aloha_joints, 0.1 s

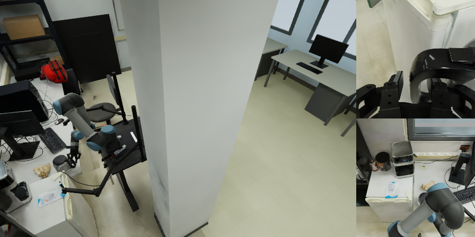R joints -243 -45 133 -143 -50 -138, 392 -113 108, 37 70 -61, 88 -47 0, 32. Camera 105 1412 1740, -38 -64 -67, -86 52 0
[-4.233, -0.780, 2.328, -2.490, -0.864, -2.416, 0.38]

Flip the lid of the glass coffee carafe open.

[-4.284, -0.868, 2.322, -2.364, -0.895, -2.467, 0.38]
